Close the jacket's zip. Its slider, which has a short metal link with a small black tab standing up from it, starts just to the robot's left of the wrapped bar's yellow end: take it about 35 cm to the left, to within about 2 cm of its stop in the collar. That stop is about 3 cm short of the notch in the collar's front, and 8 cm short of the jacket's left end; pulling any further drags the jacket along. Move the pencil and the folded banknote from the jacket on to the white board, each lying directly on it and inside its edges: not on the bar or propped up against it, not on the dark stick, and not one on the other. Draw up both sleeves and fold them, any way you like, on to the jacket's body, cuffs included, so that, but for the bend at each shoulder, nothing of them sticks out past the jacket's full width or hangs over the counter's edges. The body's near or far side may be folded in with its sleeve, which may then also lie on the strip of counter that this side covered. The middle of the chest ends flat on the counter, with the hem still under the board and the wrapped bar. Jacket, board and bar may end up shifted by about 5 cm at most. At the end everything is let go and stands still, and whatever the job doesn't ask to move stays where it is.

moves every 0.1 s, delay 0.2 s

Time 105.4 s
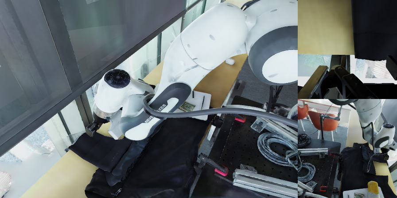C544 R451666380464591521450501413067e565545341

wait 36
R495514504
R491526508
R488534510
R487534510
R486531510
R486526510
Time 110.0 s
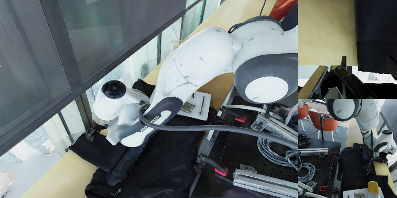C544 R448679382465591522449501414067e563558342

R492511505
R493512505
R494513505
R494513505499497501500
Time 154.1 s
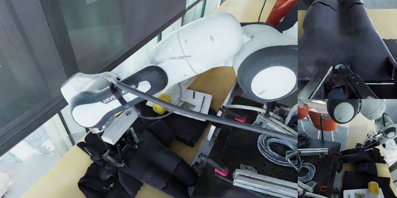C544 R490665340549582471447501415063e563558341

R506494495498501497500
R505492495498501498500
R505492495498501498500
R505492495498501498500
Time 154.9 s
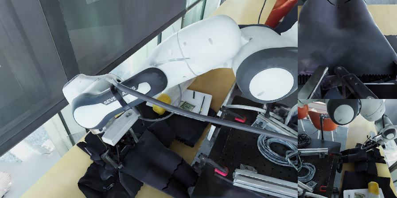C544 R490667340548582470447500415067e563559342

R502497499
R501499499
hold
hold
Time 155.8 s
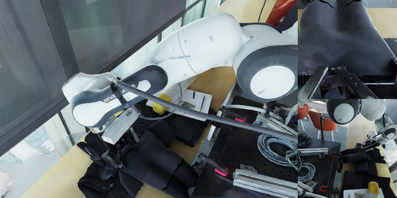C544 R490665340549582469447500415067e563558342

hold
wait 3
R494479504501501501500
R488456508502502502500
R496453502503502505500
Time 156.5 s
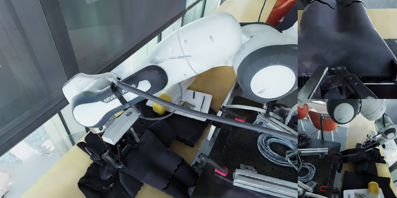C544 R490665340549582469446500416067e563556342

R505460498503501504500
R522470489506500507500
R533478483507500509500
R543483477509500510500
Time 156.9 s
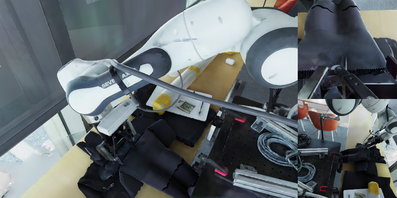C544 R487654340544585470445499417067e565547341

R555483473509499510500
R570489470509499508500
R569501476507499503500
R564511484504499498500
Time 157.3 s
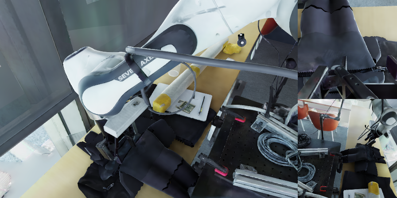C544 R488645335529593477444497417067e573526337

R554517489506499504500
R540516491510500512500
R533510491510499513500
R534510489512498515500
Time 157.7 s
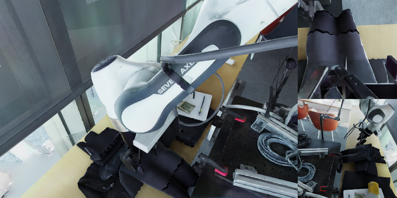C544 R505648329526595481444499417067e582512333

R531511491513498515500
R528513493513498515500
R520508496509498511500
R514506498508497509500
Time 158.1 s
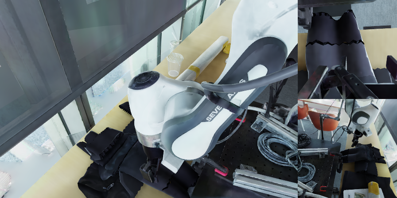C544 R514653325514598489443499418067e588505329

R508504500507497509500
R504504501507498509500
R503504499506498508500
R501502498505498506500
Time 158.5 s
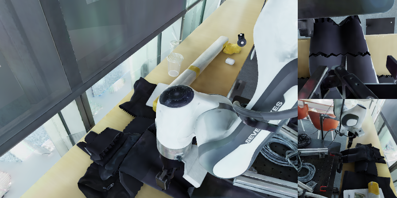C544 R523658323504600497443500418067e592502325

R499501498504497505500
R496500499504497505500
R495500500504497505500
R496501500504497505500
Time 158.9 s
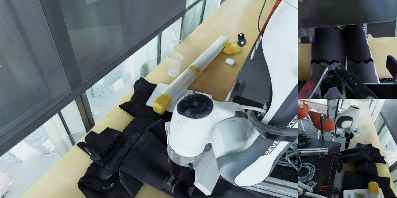C544 R526660321498600501443500418067e592502322

R494500500504497504500
R492499500503497503500
R489498501502497503500
R488497502502497502500
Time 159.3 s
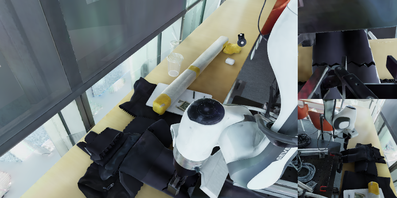C544 R529662321495600503443500418067e592502320

R488497502502497502500
R487497502502497502500
R488497501
R490498500
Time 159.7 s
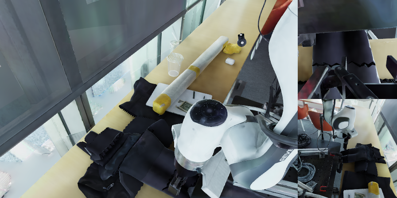C544 R528661321494600504444500417067e592502319

R493499500
R497501501
R499502501
R501503501
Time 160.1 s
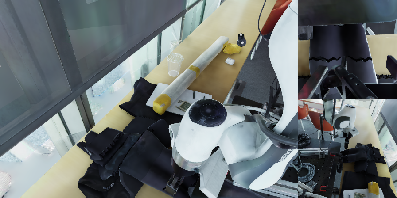C544 R526660321492600505445500416067e592502319

R501503500
R501503500
R501503500
R501502500
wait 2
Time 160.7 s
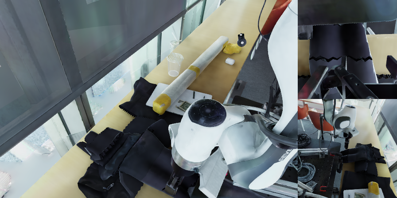C544 R526661321492600505445500416067e592502319

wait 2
R507513500502500503500
R513526499505500506500
R515531498505500508500
R518537497505500509495
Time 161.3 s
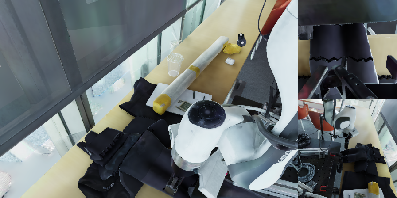C544 R526662322492599506445501417067e591503317

R516535498504500509495
R513531501504500509500
R508521503503500507500
R503517505502500505500
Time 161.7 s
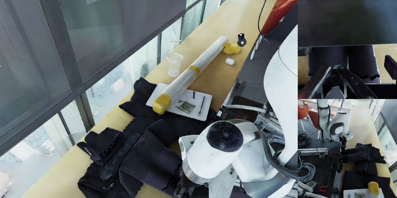C544 R530671321486598511445501417062e586509308

R498513506501500504500
R495511506500501503500
R494507505500501503500
R494507504499501503500
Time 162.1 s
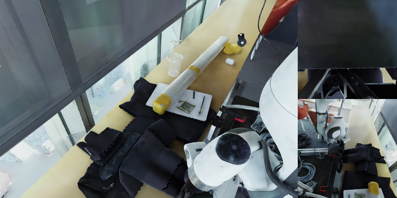C544 R533678321483598513446502416062e581516301

R494507504499501503500
R495508504499501503500
R495509503499501503500
R495510502498501503500
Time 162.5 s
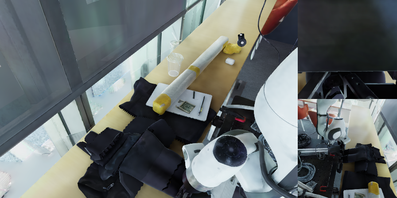C544 R532681322483597514446503416062e579519300

R496508501498501503500
R497505500498501503460
R497502500498501503460
R498500499498501503460
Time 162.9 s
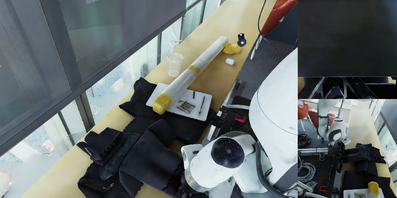C544 R531683323482597515446503416061e578522300

R498500499498501502460
R496499497498500503460
R496499497498500503466
R496499497499500502468
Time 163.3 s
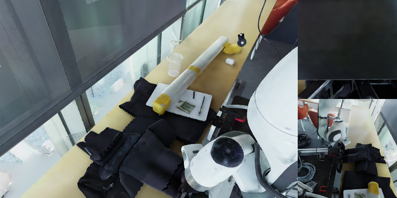C544 R532684323482597515445503417033e577522300

R496499497499500502468
R497499497499500501468
R497499497
R498499499
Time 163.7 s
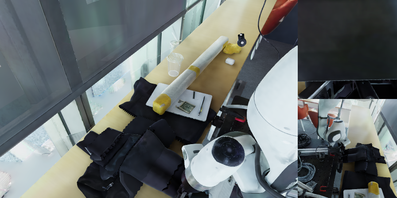C544 R531684323481597514445501417032e577523301

R498499500
R498499500
R498499500
hold
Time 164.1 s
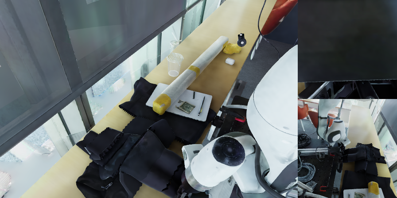C544 R531684322480597513445500417032e577522301

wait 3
R503482498
R507466495
R509450494500501499490
R515438494500501497490
R518432496499501495490
R519430497498501494490
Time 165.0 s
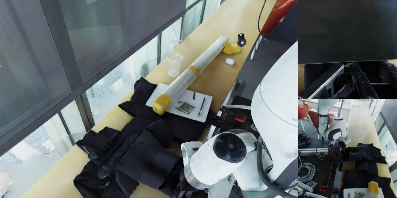C544 R529679322478597513445498417032e579519302

R517431501498501493490
R514434503497500493490
R510438506497500493490
R507442509497500493490
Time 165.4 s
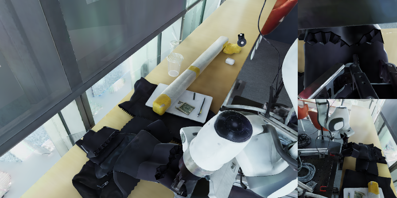C544 R526659322480597512444499417032e594503307

R500447513496500492490
R493451518496500492490
R486457522496500491490
R483463524496500491490
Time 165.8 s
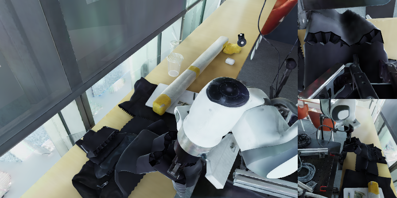C544 R522642325484598509444499417032e607493315

R482472523496500490490
R484481521496500490490
R487489518496500490490
R495498512497501492490
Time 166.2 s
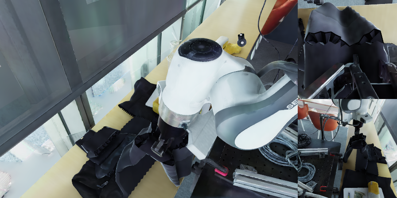C544 R513629332488599506444498417031e611491320

R496503510498501492490
R498506508498501492490
R498506508498501493490
R499506508498501493490
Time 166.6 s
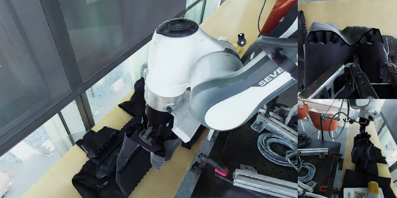C544 R507625336491600503444498417031e608492320

R501506507499501493490
R502506505499501493490
R503506505499501493490
R503507505498501493490
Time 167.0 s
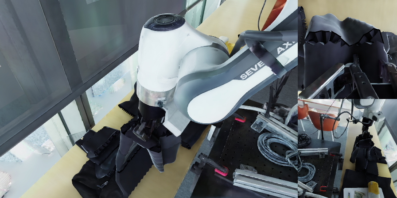C544 R504624339493600502444498417031e605494320

R504507504498501494490
R506507503498501494490
R508507501499501494490
R510507499499501495490
